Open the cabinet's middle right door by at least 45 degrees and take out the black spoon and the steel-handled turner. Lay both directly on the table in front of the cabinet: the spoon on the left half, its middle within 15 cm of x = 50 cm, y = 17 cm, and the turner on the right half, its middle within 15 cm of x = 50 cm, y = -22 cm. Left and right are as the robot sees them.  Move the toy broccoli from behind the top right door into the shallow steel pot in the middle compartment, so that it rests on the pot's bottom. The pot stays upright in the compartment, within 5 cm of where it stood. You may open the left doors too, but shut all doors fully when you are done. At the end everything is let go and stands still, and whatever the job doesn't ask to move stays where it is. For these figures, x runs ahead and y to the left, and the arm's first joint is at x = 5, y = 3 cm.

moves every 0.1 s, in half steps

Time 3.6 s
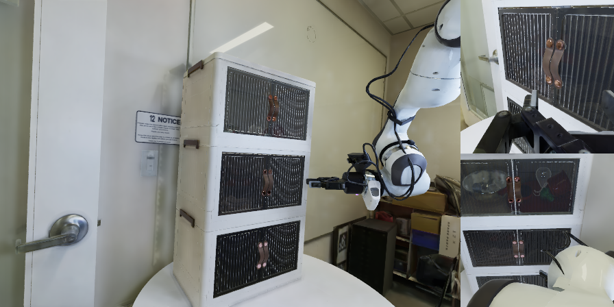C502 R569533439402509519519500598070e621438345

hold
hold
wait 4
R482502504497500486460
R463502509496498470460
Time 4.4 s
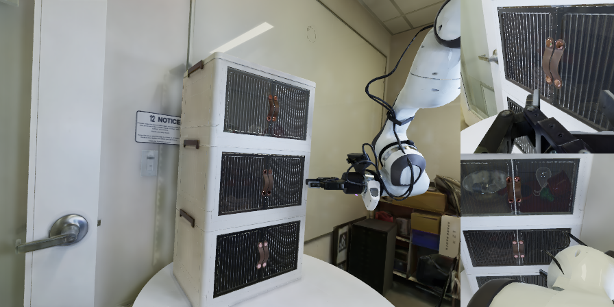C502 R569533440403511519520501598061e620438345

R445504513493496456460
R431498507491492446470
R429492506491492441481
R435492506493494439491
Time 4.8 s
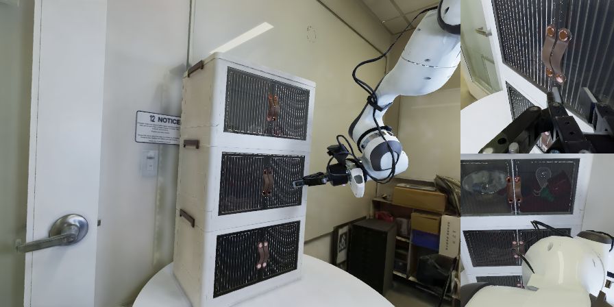C502 R558535443407534515516501599026e616436340

R441494509493494442500
R445498510493496442500
R451508510496498456500
R453516510499498467500
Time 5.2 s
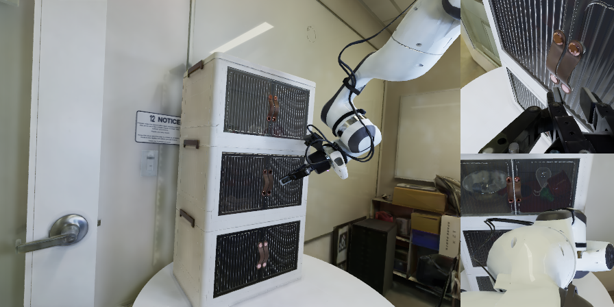C502 R548534444417554511514502599027e612434336

R463520511500500480500
R473524513503500486500
R479520513503500489500
R479512513503500492500
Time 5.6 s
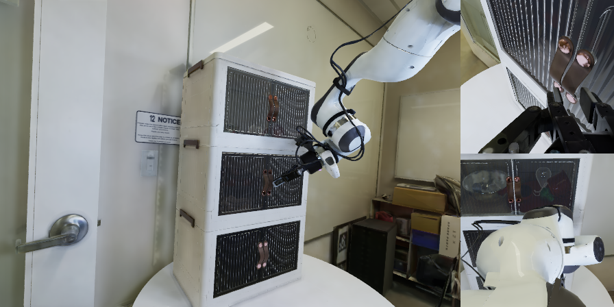C502 R542537444419559509513502599027e608436336

R483504514503502492500
R486500514504502493500
R487498516506502492492
R487498516506500492492
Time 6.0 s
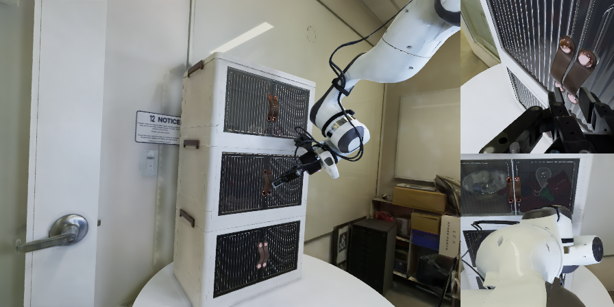C502 R542537444420559509514503599021e608436337

R489498514506500492494
R490500510504500493500
R490500510504500493500
R490500510504500493500
R490500510504500493500
R490500510504500493500
R490500510504500493500
R490500510504500493500
R490500510504500493482
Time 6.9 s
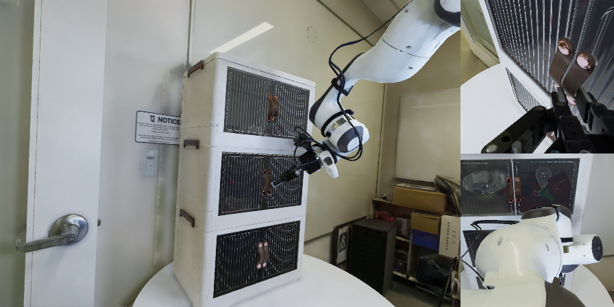C502 R542537444420559510514503599018e608436337

R490500510504500493482
R490500507504500493485
R490502504503500494488
R490502504501500496488
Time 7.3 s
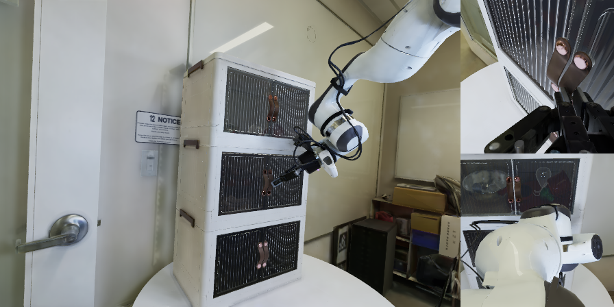C502 R542537445420560510513501599011e608436337

R490502504501502496488
R490502504
R490502504
R490502504
R490502504
R497502494501496496490
R504502487501490496490
R518502473501480496490
R532502459500472497490
R552502445500462500490
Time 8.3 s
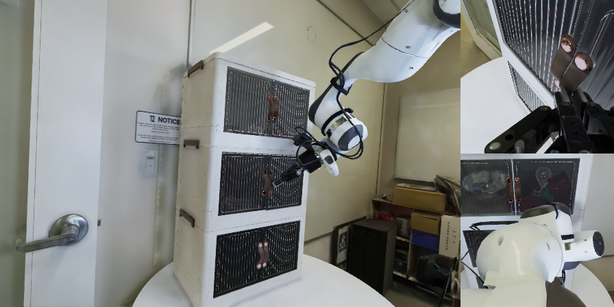C502 R543537444421561505506500600011e608436337

R566502436500456500490
R581502433500454500490
R589500436500452500490
R593500443500454500490
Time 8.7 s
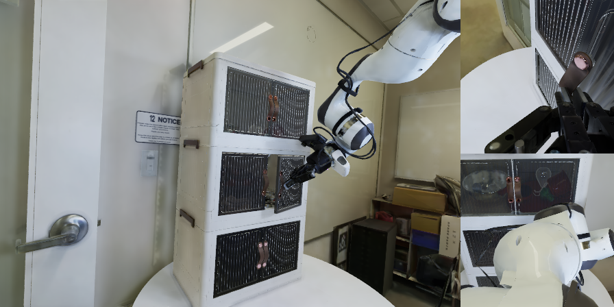C502 R552537436422562487484501599010e612436339

R595500450501456501490
R589500462500460503490
R586500470500462503490
R565500480501472501516
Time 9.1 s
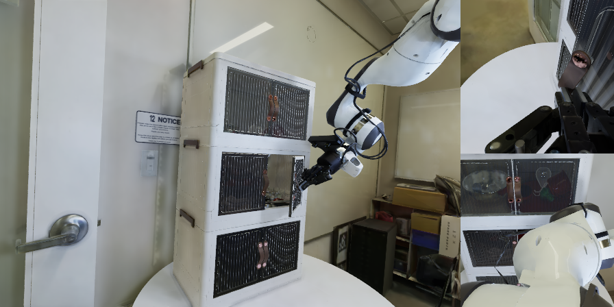C502 R562537431426561473467501594010e615438342

R547500487501482501516
R530500493503490500516
R521496490501492501506
R517496489501492501500
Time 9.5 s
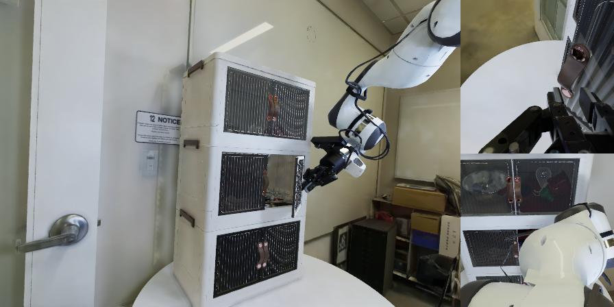C502 R565537431426561471464501593026e615439344

R518496487501492501500
R517496491
R511496494
R506496497
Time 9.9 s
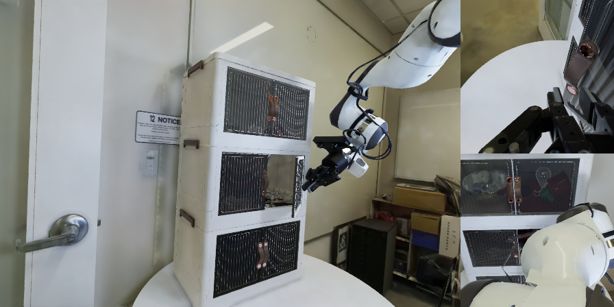C502 R567537430427561469461500592026e616439344

R501498499
hold
R508490503500506500500
R516484507500512500500
R534468511500526500500
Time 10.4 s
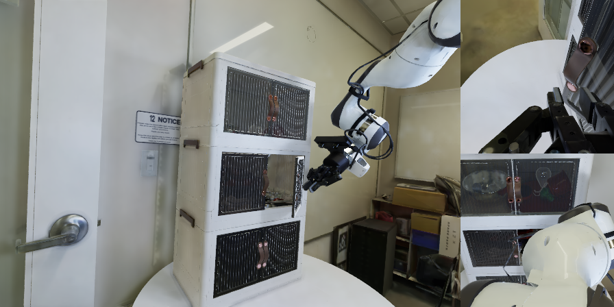C502 R569537430427561470462500592026e616438343

R547454513500540500500
R534438486501542499500
R516424456504540496500
R483408421507540490474
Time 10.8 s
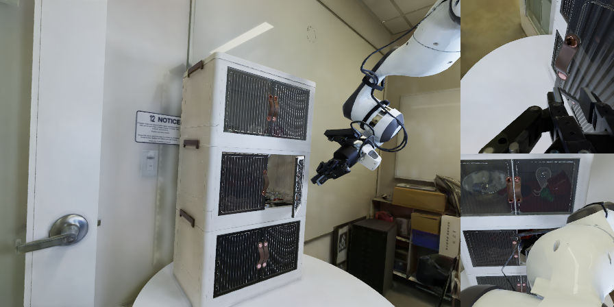C502 R575531432425563481474499597026e620433338

R459398394508538486474
R425392394510538482478
R404392404510538479488
R402418442510536482500
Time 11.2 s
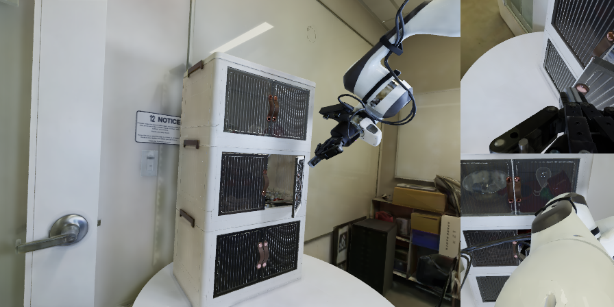C502 R564514422431573498492495600000e630421315

R409446480508532483500
R422472513507528484500
R445506547504524487500
R455524571504522490500
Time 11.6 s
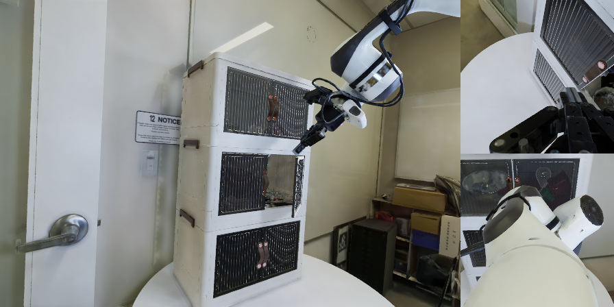C502 R552508422437577508501490600000e631420310

R468530572503518492500
R476542581504516493500
R477548585504514496500
R506542562503514500500
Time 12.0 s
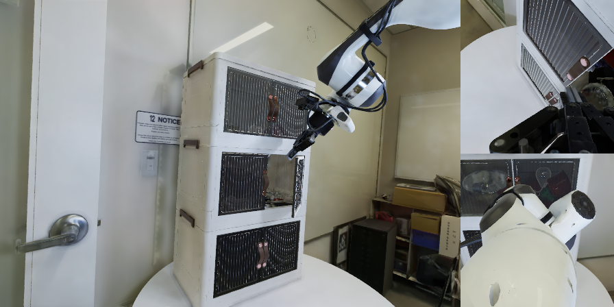C502 R550512430440579512505488599000e625422315

R531532540501512501500
R561524513501508501500
R579514491503506503500
R589510476501504504500
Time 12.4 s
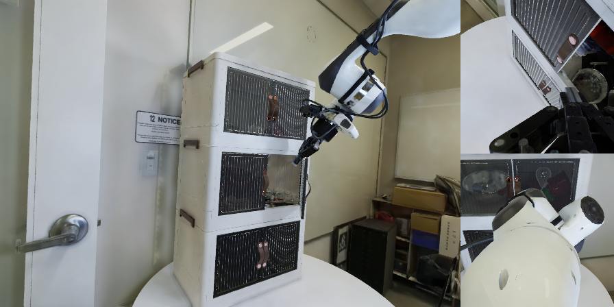C502 R558517436443581515508488599000e624423318

R593506463500504503500
R578506462
R576506463
R576506466
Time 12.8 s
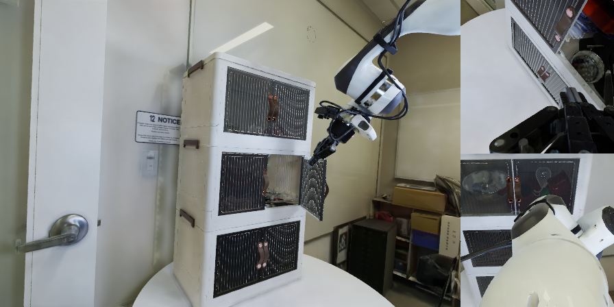C502 R571517434443580516509487599000e629421315

R572504473
R565502477497500500500
R555500482
R547498484
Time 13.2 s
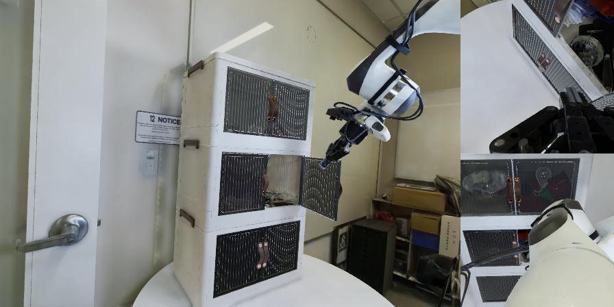C502 R581518434443581515509488599000e632421313

R530500484
R517500483
R491502472
R476504462
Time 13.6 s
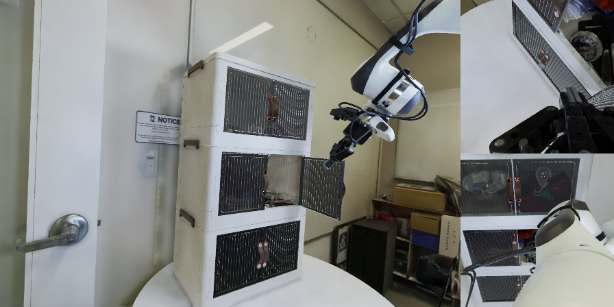C502 R583518433443581515509488599000e633421313

R472504460
R469504460
R472502466
R475502469
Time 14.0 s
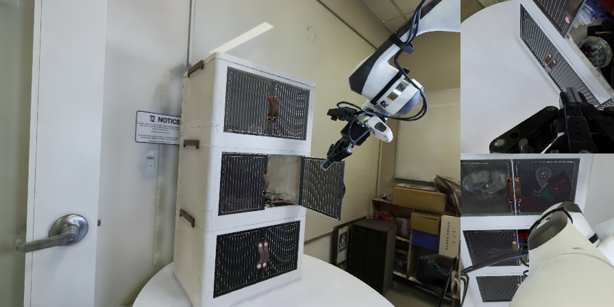C502 R579519430443581513506489599000e634420312

R476502473501506501500
R479502476501508501500
R480502477501508501500
R479502476501508501500
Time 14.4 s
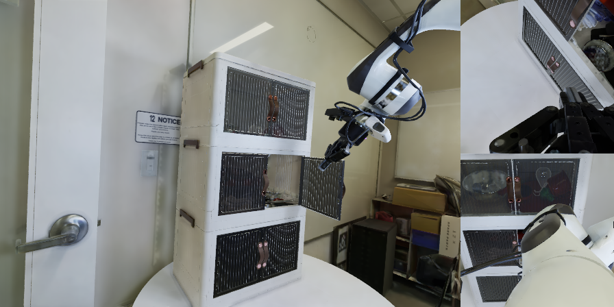C502 R576519427443581513506488599000e634420311

R482502476501508501500
R486500480501508501500
R491500483501508501500
R494498486500508503500
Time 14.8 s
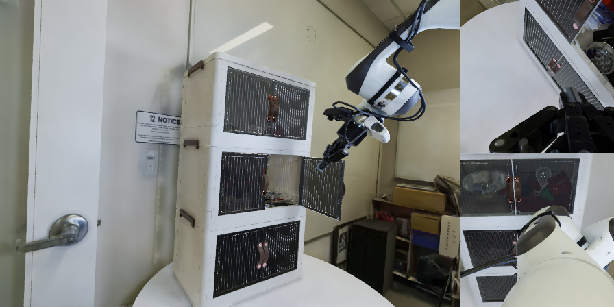C502 R575519426443581513506488599000e634420310

R496498487500508503500
R496498490500508503500
R496498490500508503500
R496498490500506503500
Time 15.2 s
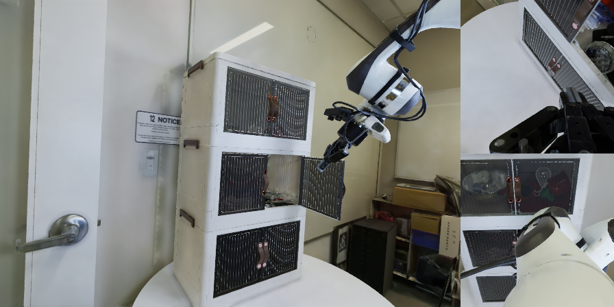C502 R575519426443581514507488599000e634420309

R494498492
R497498494
hold
hold
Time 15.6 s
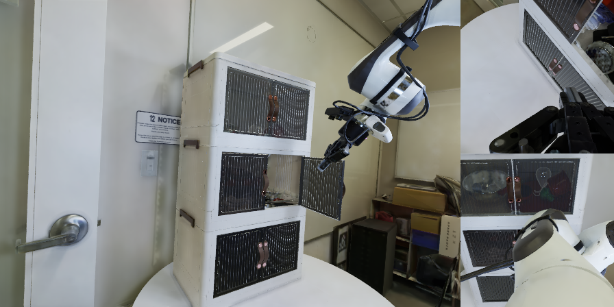C502 R575519424443581515509488599000e636420308

R499500504
R499502504
R499502504
R499502504
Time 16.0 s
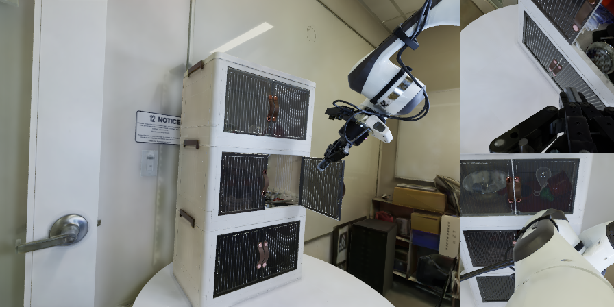C502 R574519424442580515510488599000e635420308

R500502503
R500502503
R500502503
R500502503
R479514516508500497500
R458524528516500499500
R436538538524500499500
R427548545527500499500
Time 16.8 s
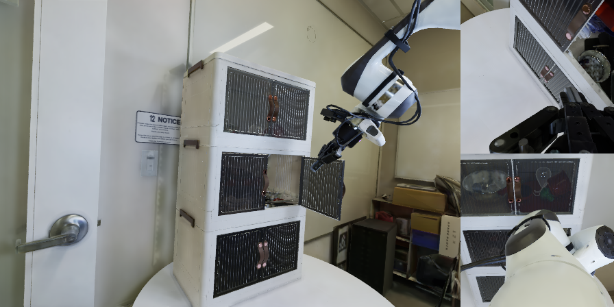C502 R568521427441578522511480597000e632420310

R431550547527498499500
R432548554527496499500
R432546559525496500500
R434542564525494500500
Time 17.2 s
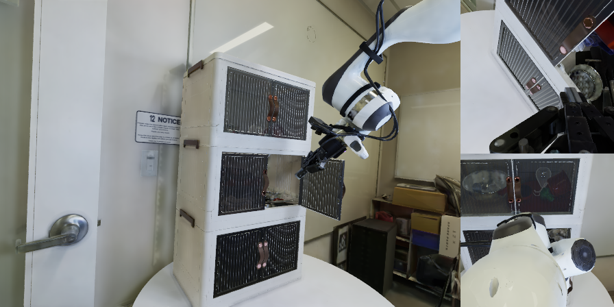C502 R558528432440574531510468594000e623423317

R432542568527492501500
R429542574527488501500
R434540572525488503500
R435540579523482503500
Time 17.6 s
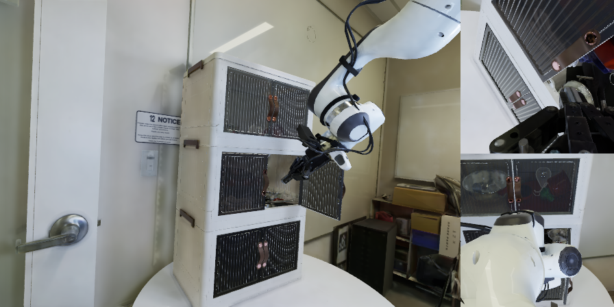C502 R548534440437568537506457590000e614428324

R435540582523478506500
R449528568517482506500
R453520567513486504500
R452514565508488506500
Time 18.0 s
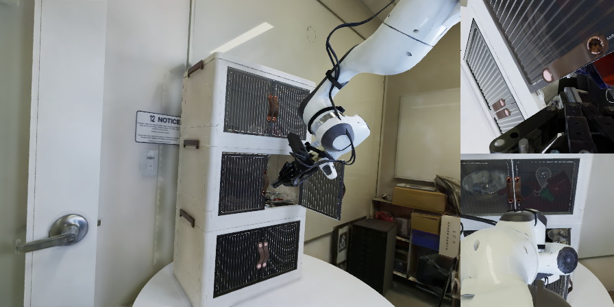C502 R542539447434565537500450587000e607433331

R443506565506490506500
R441504565504492504500
R452504542501494504500
R462504518
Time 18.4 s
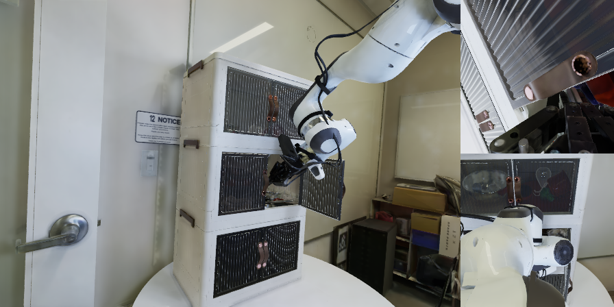C502 R534540454432564537497447585000e603438336

R477502509
R489498506
R499494496499500501500
R503494486
R511494469499498499500
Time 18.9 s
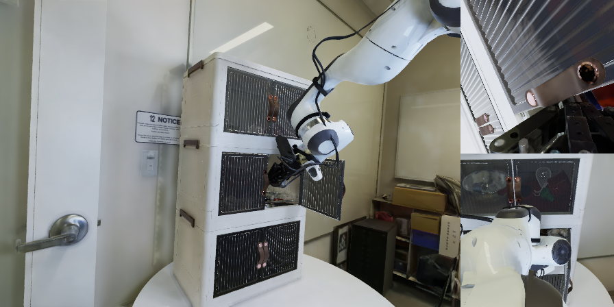C502 R533541453432564537497448585000e602439336

R518494453499496496500
R528490429499494493500
R534484409501490490500
R534482392501488487500
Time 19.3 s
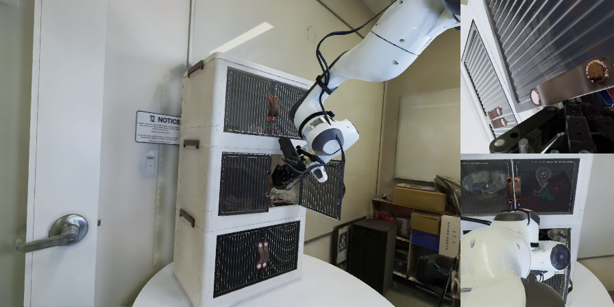C502 R536542447434566535494448585000e604436333

R532482383501488487500
R527482397500488489500
R521482394501488487500
R514482393501486487500
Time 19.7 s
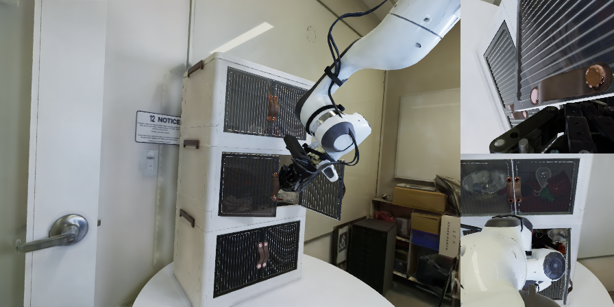C502 R539542434437570534488449585000e609430326

R511484404501488490500
R501484400501486490500
R493484397503486489500
R491484409501486490500
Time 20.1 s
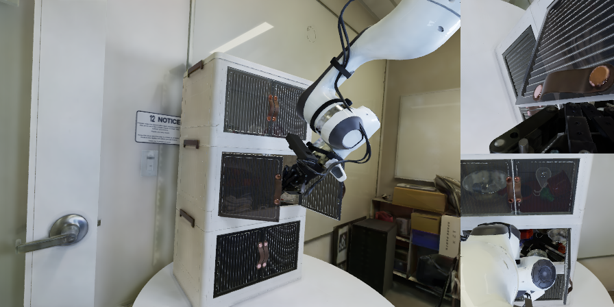C502 R539542421439573531482449584000e612426320

R482482405503486489500
R476482402501486490500
R479482419500490492500
R474484421500490492500
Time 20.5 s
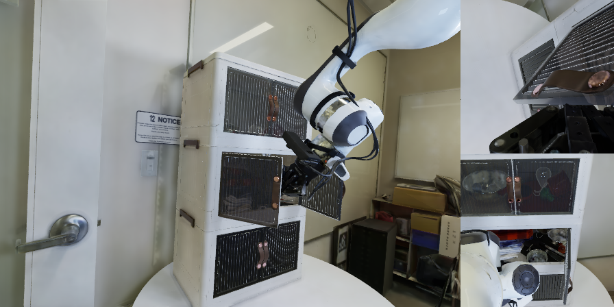C502 R535542409441576529475449583000e614424315

R472486421500490489500
R470488425500492489500
R469488429500492489500
R469488441500492492500
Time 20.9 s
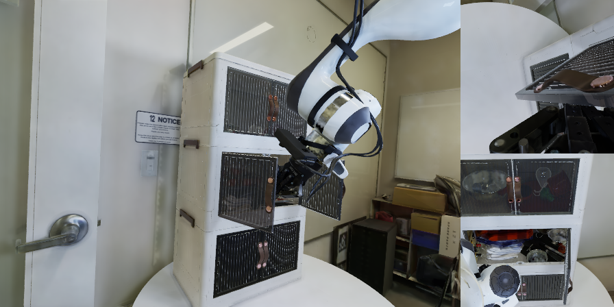C502 R529541399444579526469451581000e614423312

R473488451500494492500
R480488463500496494500
R486490472500498494500
R513492504499506496500
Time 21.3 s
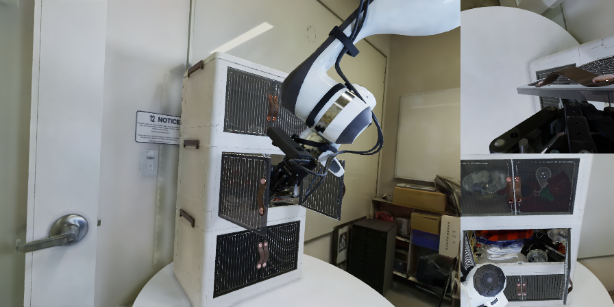C502 R525541394447581525466452581000e614423310

R540494534497512494500
R545494540497512497500
R552496555497516497525
R557500565497520497525
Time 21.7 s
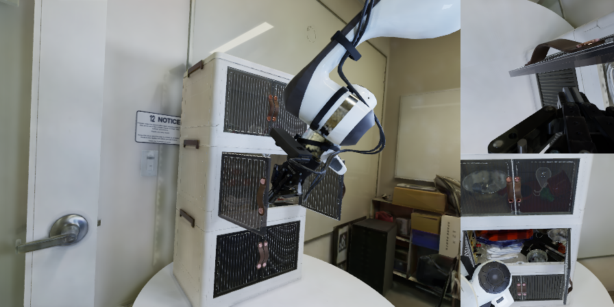C502 R531541400450582529471453584008e614423311

R558502575496522496521
R545504559496518496511
R542510565499518496500
R541512572499520496500
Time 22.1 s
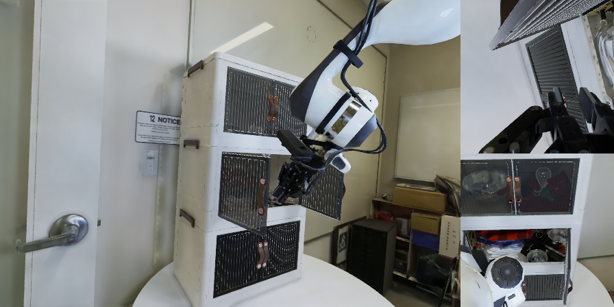C502 R539542409454583532479455587025e615424313

R545514585499522496500
R534512574499518496500
R534514579500518494500
R534514582501520496500
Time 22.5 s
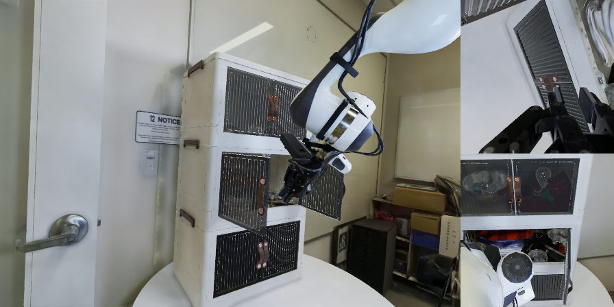C502 R544543417458584536486455588025e613425316

R540516593501524496500
R531514576501518496500
R533516581501518496500
R535516586501520496500
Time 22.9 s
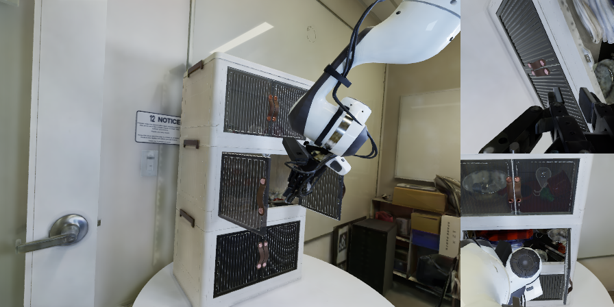C502 R551545428464584541496455589025e609428320

R538518592503522497500
R533516581503518497500
R528516574503516497500
R523514565503514497500
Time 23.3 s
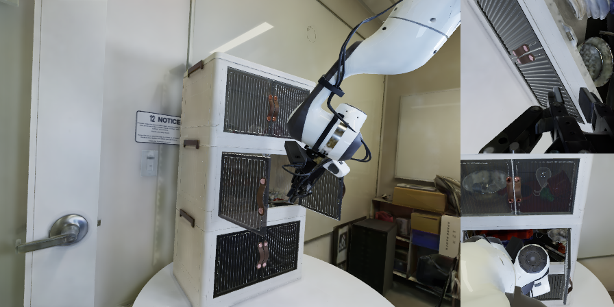C502 R556547437468584544503454589025e606430324

R520510559504514499500
R518508552504512499500
R516508547501510499500
R513506541500508500500
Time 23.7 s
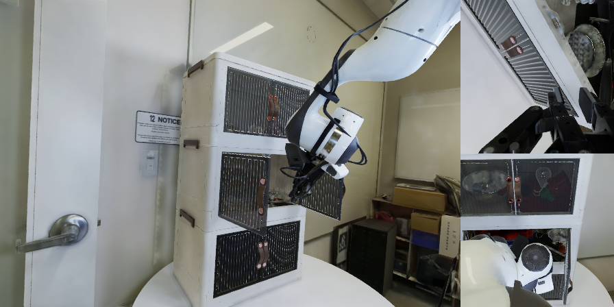C502 R559549443472583548508452588025e604433327

R511504537500506500500
R509504534500506500500
R510504533
R510504533500506500500
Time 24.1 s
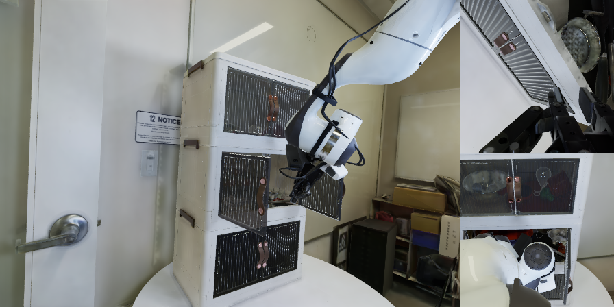C502 R561549446473583549510452587025e603434329

R507504527
R503502523
R501502518
R501500516
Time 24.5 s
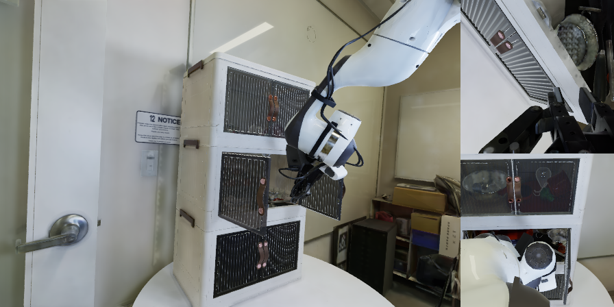C502 R561550448474583549512452587025e602435330

R501500516
R501500516
R501500513
R501502507
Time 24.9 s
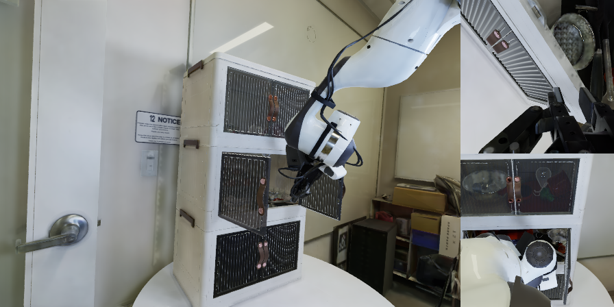C502 R562549450475583550512452587025e602435330

hold
hold
R494500497
R496500496
